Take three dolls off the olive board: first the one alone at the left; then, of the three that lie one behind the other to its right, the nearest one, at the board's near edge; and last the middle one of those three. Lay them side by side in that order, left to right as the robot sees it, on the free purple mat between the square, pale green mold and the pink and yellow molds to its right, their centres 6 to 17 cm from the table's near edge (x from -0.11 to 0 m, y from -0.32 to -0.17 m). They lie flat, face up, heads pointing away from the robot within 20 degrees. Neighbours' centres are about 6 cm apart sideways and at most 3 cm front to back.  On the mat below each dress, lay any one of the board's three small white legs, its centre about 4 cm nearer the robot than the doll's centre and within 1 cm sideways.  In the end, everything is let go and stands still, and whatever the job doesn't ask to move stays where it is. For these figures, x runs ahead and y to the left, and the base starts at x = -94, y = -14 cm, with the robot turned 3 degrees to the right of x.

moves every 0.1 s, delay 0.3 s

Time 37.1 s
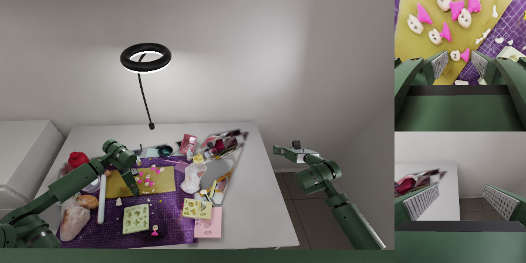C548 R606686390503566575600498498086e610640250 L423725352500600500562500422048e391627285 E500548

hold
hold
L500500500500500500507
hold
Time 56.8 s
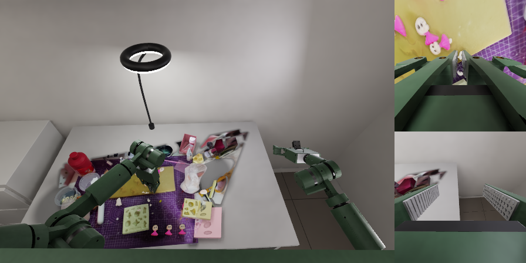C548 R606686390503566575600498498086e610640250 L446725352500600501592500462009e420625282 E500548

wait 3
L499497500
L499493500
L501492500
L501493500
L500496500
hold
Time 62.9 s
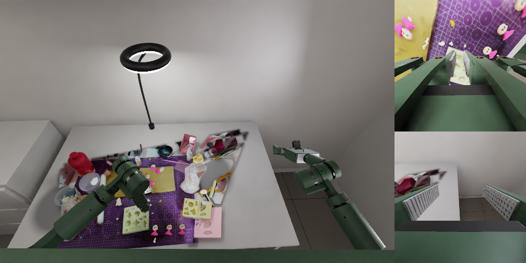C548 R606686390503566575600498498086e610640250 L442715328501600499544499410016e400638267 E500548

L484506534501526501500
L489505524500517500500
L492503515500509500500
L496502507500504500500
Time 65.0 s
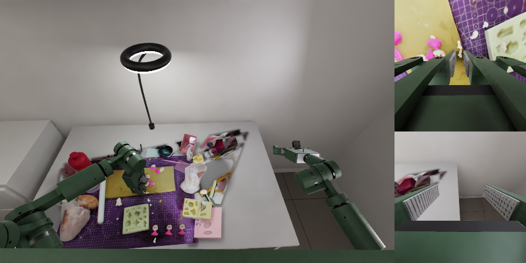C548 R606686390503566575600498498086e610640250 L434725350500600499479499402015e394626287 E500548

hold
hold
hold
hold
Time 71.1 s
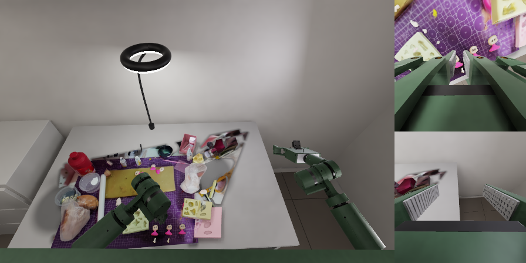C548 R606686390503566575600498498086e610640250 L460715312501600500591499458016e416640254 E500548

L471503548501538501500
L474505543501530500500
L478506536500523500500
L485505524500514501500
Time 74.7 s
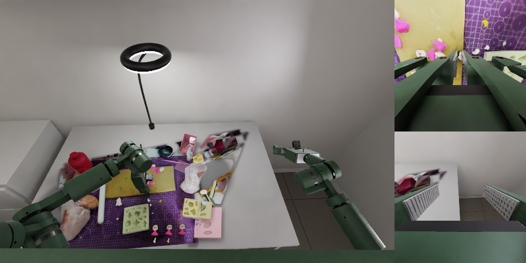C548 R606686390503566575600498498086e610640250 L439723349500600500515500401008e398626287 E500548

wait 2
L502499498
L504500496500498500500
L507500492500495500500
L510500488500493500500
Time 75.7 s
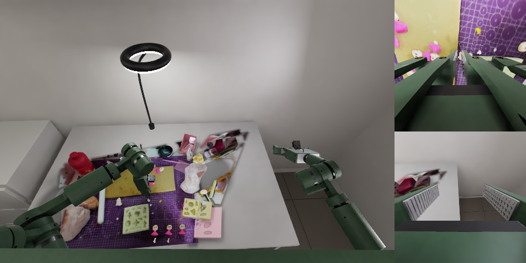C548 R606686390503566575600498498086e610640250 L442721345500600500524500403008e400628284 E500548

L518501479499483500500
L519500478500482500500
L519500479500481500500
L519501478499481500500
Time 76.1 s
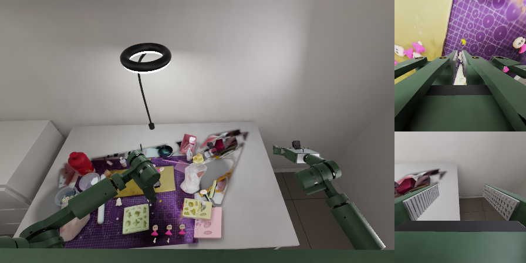C548 R606686390503566575600498498086e610640250 L450721337500600500546500411008e404632277 E500548

L519500479500480500500
L519500478500480499500
L520500478500480499500
L519500479500480500500
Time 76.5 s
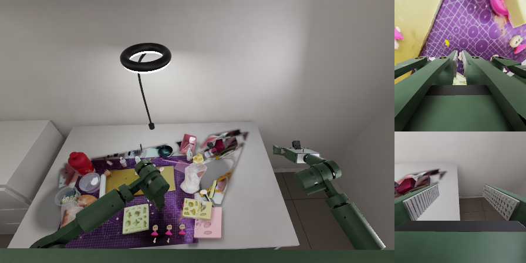C548 R606686390503566575600498498086e610640250 L457721329500600500568500427008e410635270 E500548

L519500478500481500500
L519501478499481500500
L519500478499482500500
L519500479500483500500
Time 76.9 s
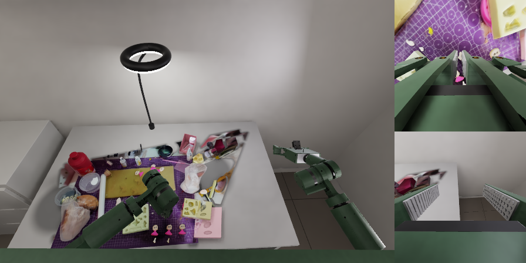C548 R606686390503566575600498498086e610640250 L465721319500600501589500455008e419637261 E500548

L519500479500484500500
L519500478500484499500
L518500478500486499500
L518500478499488500500e505499492
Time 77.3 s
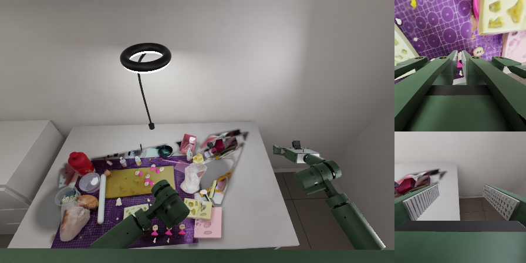C548 R606686390503566575600498498086e610640250 L472721311500600501598500479008e425637253 E500548

L517502481499493500500e502500497
L513503485500498500500
L509506490
L504510495
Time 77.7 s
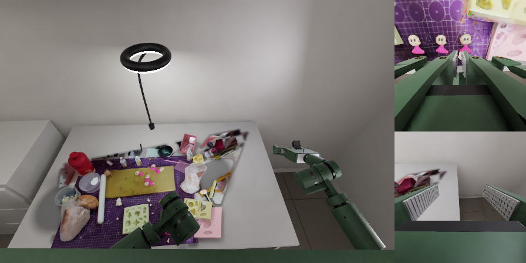C548 R606686390503566575600498498086e610640250 L481722301500600500600500502008e430637247 E500548

L501509498
L500507499
L500503500500500500510
L500500500500500500510e495501505
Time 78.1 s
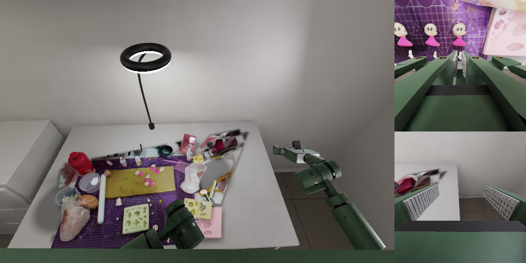C548 R606686390503566575600498498086e610640250 L484725297500600500600500503008e431637245 E500548

L500500500500500500508e495501505
hold
hold
hold
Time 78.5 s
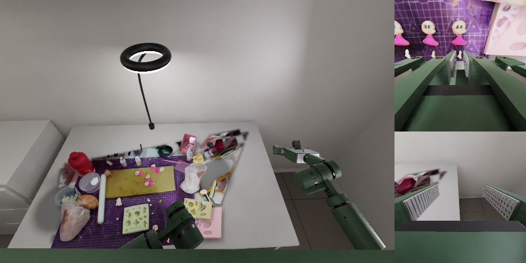C548 R606686390503566575600498498086e610640250 L484726297500600500600500503015e430637246 E500548

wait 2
L500495500
L500490500
L499481499
L498474499
L493466497500500500535
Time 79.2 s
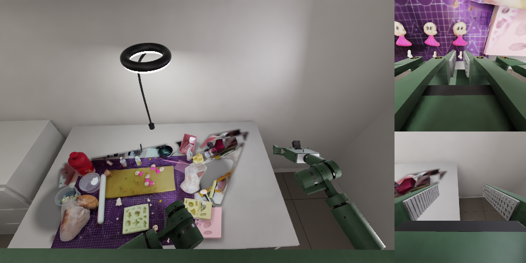C548 R606686390503566575600498498086e610640250 L484724297500600500600500503016e429637246 E500548

L488461495500500500535
L488468495500500500526
L489473495500500500508
L492482496
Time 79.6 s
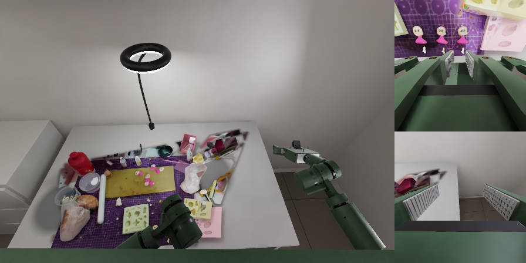C548 R606686390503566575600498498086e610640250 L482712296500600500600500503034e430637245 E500548

L495489498
L497494499
hold
hold
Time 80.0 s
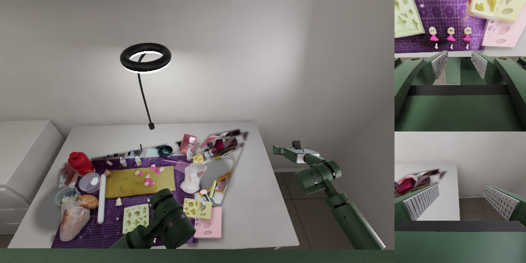C548 R606686390503566575600498498086e610640250 L477701294500600500600500503050e430637243 E500548

hold
hold
hold
hold
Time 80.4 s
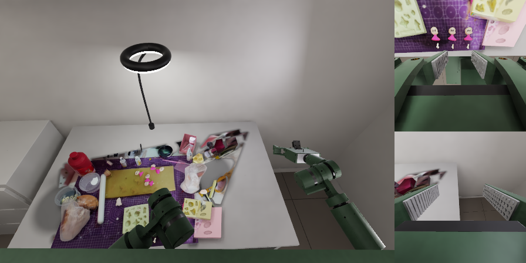C548 R606686390503566575600498498086e610640250 L477700294500600500600500503050e430638243 E500548

hold
hold
hold
hold
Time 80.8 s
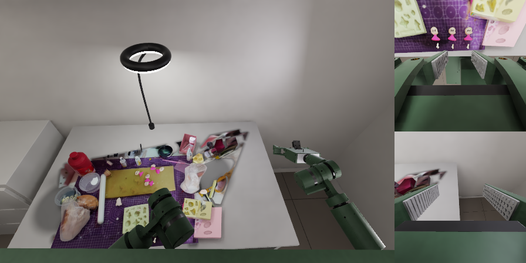C548 R606686390503566575600498498086e610640250 L477700294500600500600500503050e430638243 E500548

hold
hold
hold
hold
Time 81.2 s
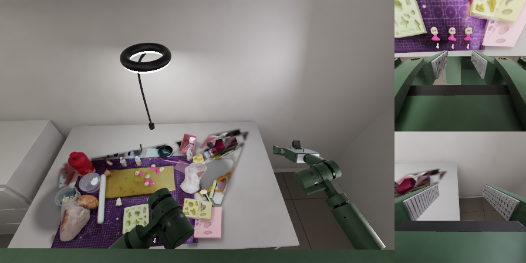C548 R606686390503566575600498498086e610640250 L477700294500600500600500503050e430638243 E500548

done
